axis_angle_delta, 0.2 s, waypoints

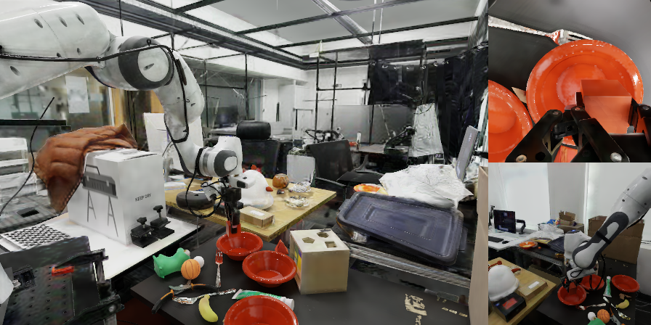R 657 228 106, 0 0 -100, 31 95 0, 46. Camera 168 -561 545, 56 81 -20, 82 -57 -1

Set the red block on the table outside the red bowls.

position: -6.3 3.9 1.3; rotation: -0.24 -0.24 -0.94 1.0; gripper: 0.6
